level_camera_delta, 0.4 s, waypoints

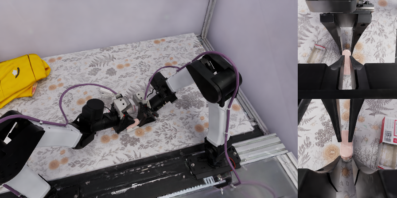R -43 773 432, -77 44 -46, -51 1 86, 25. L -70 723 415, 80 37 47, 51 -1 -86, 11. Camera 795, 0 81 58, 100 0 0

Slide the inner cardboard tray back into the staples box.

R501500501500500499521 L454477507500505501506
